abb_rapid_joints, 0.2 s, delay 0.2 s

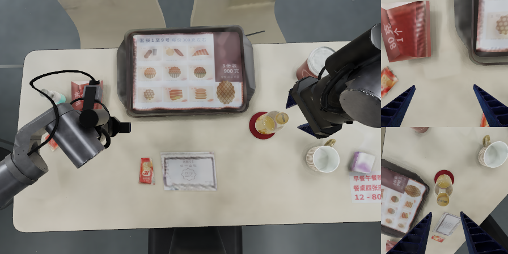R joints -60 -58 31 -97 -79 107 15, 385 -242 249, 1 0 -100, -87 -49 0, 51. L joints -43 58 -50 -103 50 79 37, 381 260 70, 21 8 -97, 1 -100 -8, 103. Camera 299 2 860, 10 0 -100, 0 -100 0
T_ROB_R: MoveAbsJ [-60.2,-58.2,30.6,-97.3,-78.6,107.2,15.0], vmax, fine, tool0;
T_ROB_R: g_MoveTo 51.4;
T_ROB_L: MoveAbsJ [-42.9,57.8,-50.3,-103.1,50.4,79.1,37.2], vmax, fine, tool0;
T_ROB_L: g_MoveTo 102.7;

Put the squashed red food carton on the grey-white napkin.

T_ROB_L: MoveAbsJ [-47.0,58.9,-48.2,-86.7,50.8,70.3,50.6], vmax, fine, tool0;
T_ROB_L: g_MoveTo 103.1;
